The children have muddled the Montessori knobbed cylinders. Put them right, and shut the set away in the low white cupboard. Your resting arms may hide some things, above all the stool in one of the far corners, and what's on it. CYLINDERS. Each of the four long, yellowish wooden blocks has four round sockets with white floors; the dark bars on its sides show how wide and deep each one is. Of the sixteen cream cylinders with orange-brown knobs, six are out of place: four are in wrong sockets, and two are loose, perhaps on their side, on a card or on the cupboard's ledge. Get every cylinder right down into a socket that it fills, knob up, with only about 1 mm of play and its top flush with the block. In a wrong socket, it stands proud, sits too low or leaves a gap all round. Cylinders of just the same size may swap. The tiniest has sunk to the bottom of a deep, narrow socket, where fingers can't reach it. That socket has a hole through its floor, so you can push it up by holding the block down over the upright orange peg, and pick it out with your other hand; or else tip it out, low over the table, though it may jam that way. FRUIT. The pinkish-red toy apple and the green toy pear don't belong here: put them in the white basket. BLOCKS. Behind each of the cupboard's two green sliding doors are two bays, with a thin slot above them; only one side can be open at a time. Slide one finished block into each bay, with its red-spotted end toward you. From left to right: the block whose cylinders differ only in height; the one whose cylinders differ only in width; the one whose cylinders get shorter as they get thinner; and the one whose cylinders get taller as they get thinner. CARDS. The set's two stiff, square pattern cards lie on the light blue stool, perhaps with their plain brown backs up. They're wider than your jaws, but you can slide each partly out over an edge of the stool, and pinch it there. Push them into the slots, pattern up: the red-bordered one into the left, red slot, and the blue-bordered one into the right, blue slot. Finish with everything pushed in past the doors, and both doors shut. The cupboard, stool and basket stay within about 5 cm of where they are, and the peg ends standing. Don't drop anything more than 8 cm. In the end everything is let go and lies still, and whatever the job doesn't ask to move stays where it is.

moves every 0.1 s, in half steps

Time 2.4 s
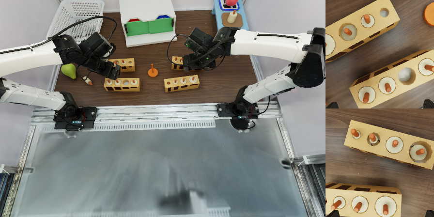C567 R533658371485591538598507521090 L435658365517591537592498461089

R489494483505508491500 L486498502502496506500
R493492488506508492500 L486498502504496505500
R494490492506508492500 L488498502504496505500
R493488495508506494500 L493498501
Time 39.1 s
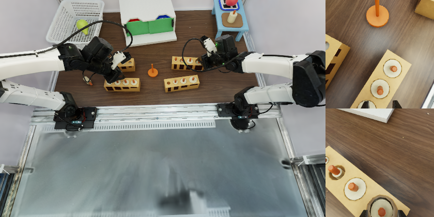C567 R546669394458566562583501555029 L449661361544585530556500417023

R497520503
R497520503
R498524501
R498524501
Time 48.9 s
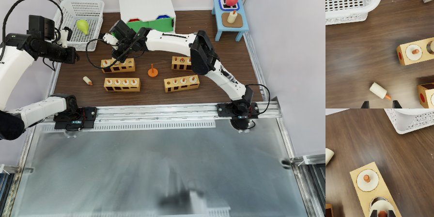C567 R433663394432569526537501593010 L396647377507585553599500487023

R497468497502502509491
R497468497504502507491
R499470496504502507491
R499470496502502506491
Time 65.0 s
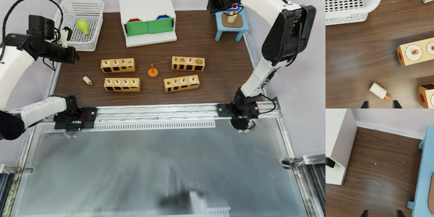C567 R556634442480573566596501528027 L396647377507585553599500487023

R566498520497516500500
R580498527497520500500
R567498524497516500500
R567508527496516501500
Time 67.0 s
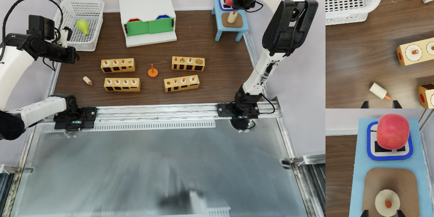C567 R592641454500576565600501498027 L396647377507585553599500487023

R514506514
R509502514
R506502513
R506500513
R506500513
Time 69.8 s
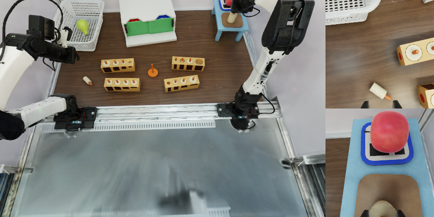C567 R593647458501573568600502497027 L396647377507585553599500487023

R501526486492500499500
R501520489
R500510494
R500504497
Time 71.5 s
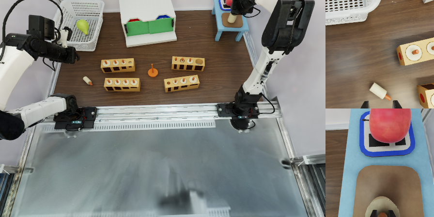C567 R593649455501577563600502497010 L396647377507585553599500487023

R501442507507500499491
R501460504
R500464506507500499491
R501460510507500499491
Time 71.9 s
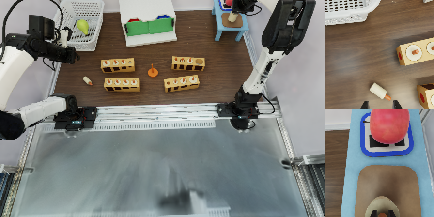C567 R593647454501578562600502497010 L396647377507585553599500487023

R502460512510500499491
R500460513510500499491
R501470510507500499491
R500478506506500500491
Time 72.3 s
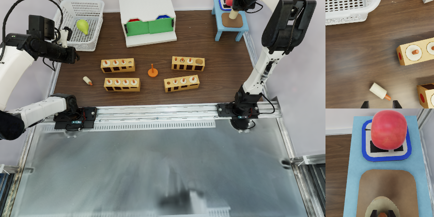C567 R593643456501576565600502497010 L396647377507585553599500487023

R500484503
R500494500
hold
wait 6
R482496476502496499491
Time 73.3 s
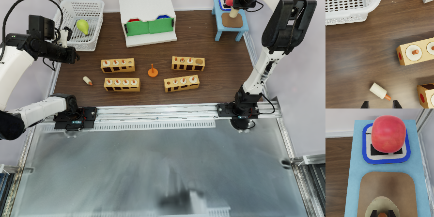C567 R593642456501576565600502497010 L396647377507585553599500487023

R465494451502492499491
R458496444500490500491
R446500438500488500491
R436508439499484498491
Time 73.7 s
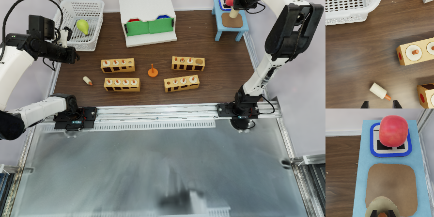C567 R589637448499574568600502500010 L396647377507585553599500487023

R431522430494482500491
R445524447494486500491
R448520447496486498491
R446524441494484500491
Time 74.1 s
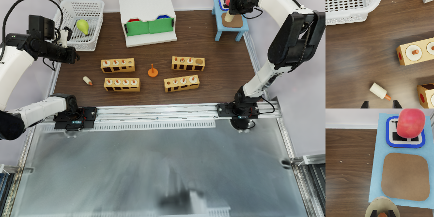C567 R581636439494573568600502507010 L396647377507585553599500487023

R437530428493482498491
R447526443494484500491
R448526442494484500491
R449532439493482498491
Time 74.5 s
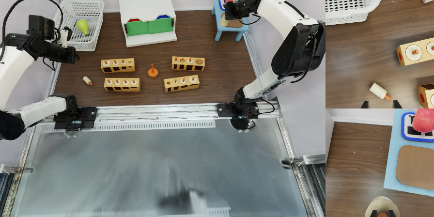C567 R574635430488572568599502515010 L396647377507585553599500487023

R438540426490478498491
R448534442490482498491
R451538442492482496491
R450548437490480498491
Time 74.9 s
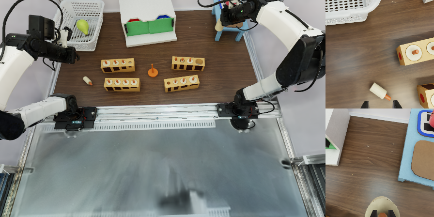C567 R566635421482572567597502524010 L396647377507585553599500487023

R441562424489476496491
R451550442492480496491
R453552448492480496491
R453560448493480498491
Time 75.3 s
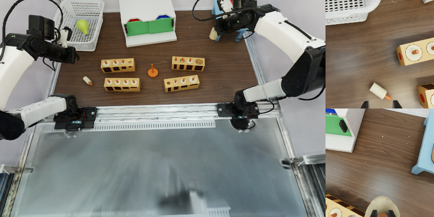C567 R560638412476573564594502533010 L396647377507585553599500487023

R446576436492476496491
R455564449495480497491
R457556458497480497491
R462554467499482498491
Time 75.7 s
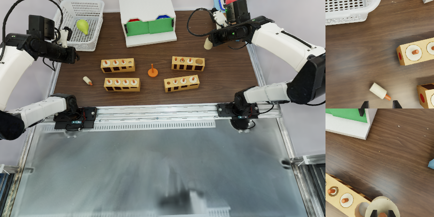C567 R553646403469574560590502544010 L396647377507585553599500487023

R461560462497482497491
R465558464497484497491
R468548472497486497491
R477544482497490497491
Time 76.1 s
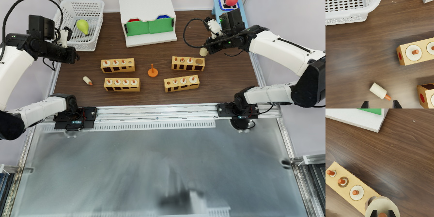C567 R548651397465574557586502551010 L396647377507585553599500487023

R485544489497494497491
R491546492497496497491
R491548492497496497491
R491544492497496497491
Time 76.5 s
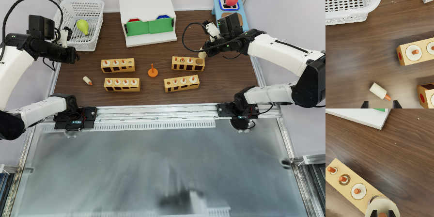C567 R547654396464574556585502553010 L396647377507585553599500487023

R488542492497496497491
R491540492497496497491
R492536494497496497491
R495532494496498495491
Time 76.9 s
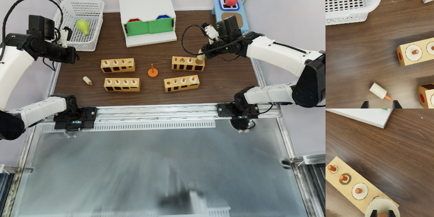C567 R546656396463574556584502554010 L396647377507585553599500487023

R496528495
R496528495495498497491
R496528495495498497491
R496528495495498497491
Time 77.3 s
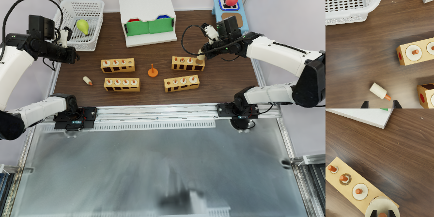C567 R546656396462573557584502554010 L396647377507585553599500487023

R496528495495498497491
R499524496495498497491
R500516497
R499506498
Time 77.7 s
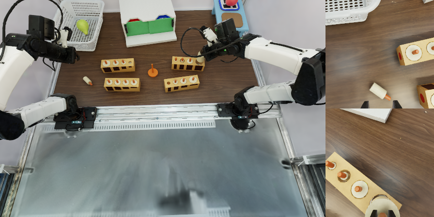C567 R546659395463575555584502554010 L396647377507585553599500487023

hold
hold
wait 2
R500508500
R500514500
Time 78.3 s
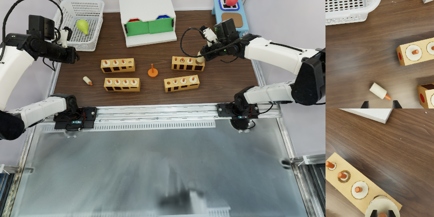C567 R546660395463575555584502554010 L396647377507585553599500487023

R500516500
R500516500
R500512503
R498512504
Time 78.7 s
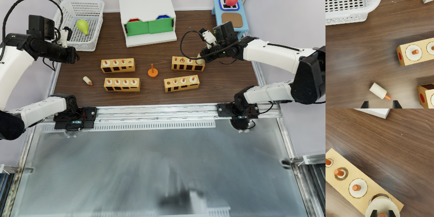C567 R546663395463576554584502554010 L396647377507585553599500487023

R498506504
R498500504
hold
hold
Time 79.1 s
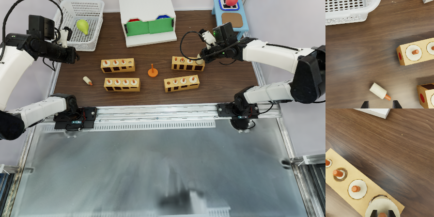C567 R546663395463575554584502554010 L396647377507585553599500487023

hold
R500502500
R497504500
R499506498
R497506500
R500506500
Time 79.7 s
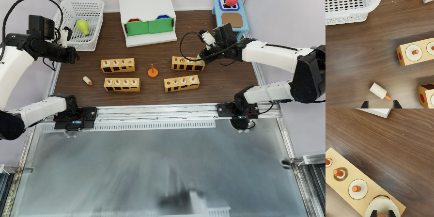C567 R545664395463575554584502555010 L396647377507585553599500487023

R500508500
R500512500
R500516500
R500514500
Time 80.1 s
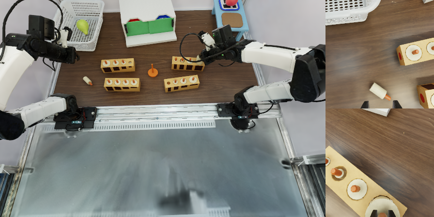C567 R545666395463575554584502555010 L396647377507585553599500487023

R500514500
R500516500
R500514500
R498516501
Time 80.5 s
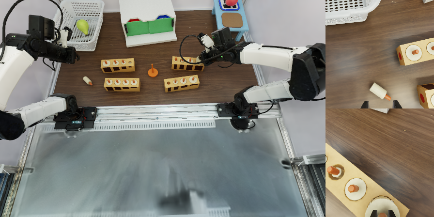C567 R545668395463575554584502555010 L396647377507585553599500487023

R498516501
R498514501
R501514502
R501514502
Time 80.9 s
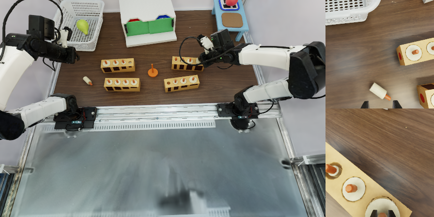C567 R545671395463575554584502555010 L396647377507585553599500487023

R501512502
R500514503
R500516503
R500514503
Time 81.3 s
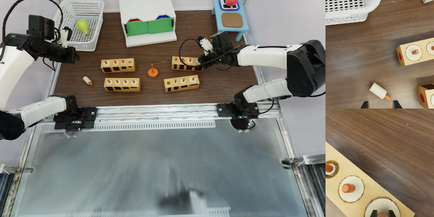C567 R545673395463576554584502555010 L396647377507585553599500487023

R500508503
hold
hold
hold
R500500500500502500515 L520504499503510500500
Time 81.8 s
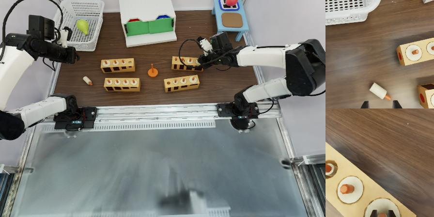C567 R545674395463575554583502555010 L396647377507585553599500487023

R500500500500502500515 L539506496504520499500
R500470500500502500514 L563510494507530499500
R503442500 L577514493509538498500
R504434499 L563516494507530499500
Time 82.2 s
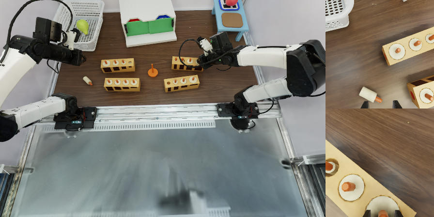C567 R545672394463576554583502555023 L405648376516583553596500471023

R494424492502490499500 L566514497507530496500
R489438481497478497500 L574514498510534497500
R491464474494478492500 L561512498509528495500
R486474465492468494500 L571514498509530495500
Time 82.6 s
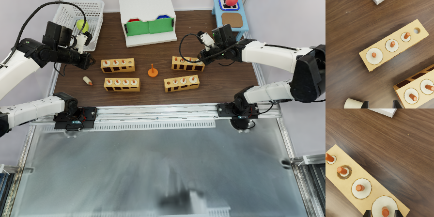C567 R544665394461575553581501559023 L415649374525581553590500457023

R481476459493460495500 L577514498510530494500
R481474461495460497500 L572514499509530495500
R476470462497458500507 L580516496509532495500
R475468464498458501507 L582514499510530494500
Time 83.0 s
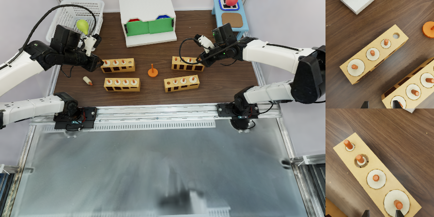C567 R542665389455578542569501572027 L426651373536578551582500443023

R475470464498458501505 L584514497509530492500
R475470464500458503523 L591514497509530492500
R475470464500456506523 L591510499512528490500
R476474462500456506515 L597510497512528490500
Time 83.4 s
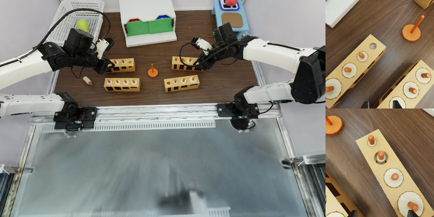C567 R539664384448579532555502583051 L439653372545576547572500431023

R475474458500454506524 L601514493511528488500
R472474458499454508523 L603512495511526488500
R474476459499456508516 L594508497511524488500
R471480456499452511500 L587506498511520488500
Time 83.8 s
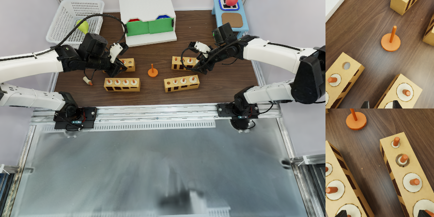C567 R536664380442578523540503591074 L451656370553573542563500422023

R469484450500446513500 L580502498510518487500
R467490445500442516500 L558496501509512489500
R467496442500442518500 L538492502508508491500
R475496451499454517500 L521488503506504492500
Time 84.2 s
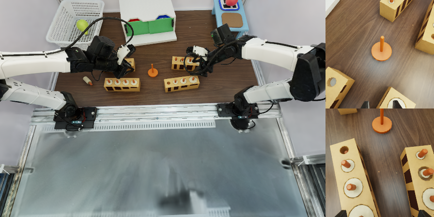C567 R532664374433574509516503599074 L459657370558571541558500418023

R477502454499458517500 L514488501505504493500
R481506456499464514500 L510492499505504496500
R482508457499466514500 L510494499505504496500
R483506462497470513500 L509496498
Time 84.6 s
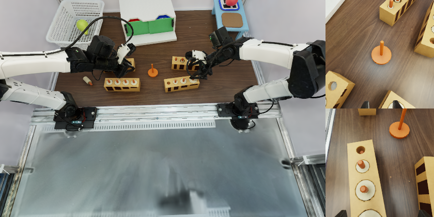C567 R529666370429571500501502600074 L460656371560569542557500418023

R486502468497474513500 L506498498
R487500469497476513500 L502502496
R489502468496478511500 L497506497
R487502466495476512500 L497508497
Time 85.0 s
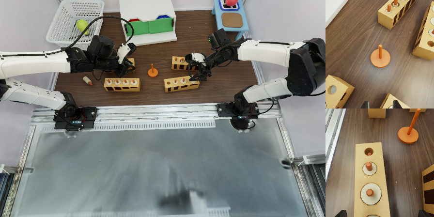C567 R528667368427568495493500600074 L461655371561567542557500418023

R489502468495478512500 L497508497
R491500471495482509500 L497504497
R495496475494488508500
R495494478494490505500
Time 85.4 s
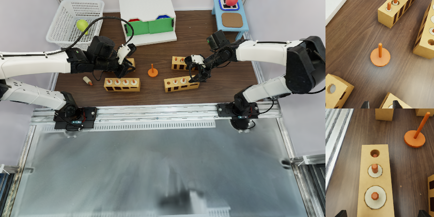C567 R527667367426567491488500599074 L461656370561568542557500418023

R496494480494492505500
R499496480493492504500
R500496482493494504500
R500496482493494504500
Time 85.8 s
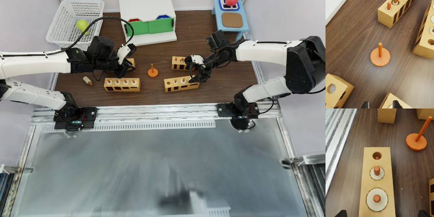C567 R526667366425565489486500599074 L461656370561568542556500417023

R501498486493496501500
R504500489494498500500
R503502495
hold
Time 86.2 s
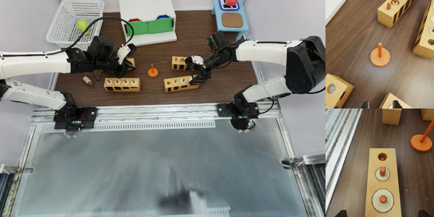C567 R526667364425564486484502599074 L461656370561568542556500417023

hold
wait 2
R503522503
R505542506
R505542506
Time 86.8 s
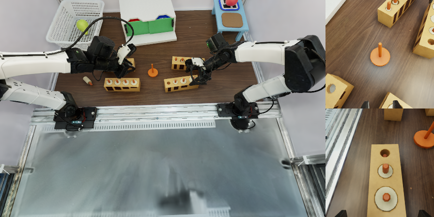C567 R527671363426565484484505599074 L461656370560568542556500417023

R501542510
R496530517508502506500
R494530518508502506500
R494526515507502505500
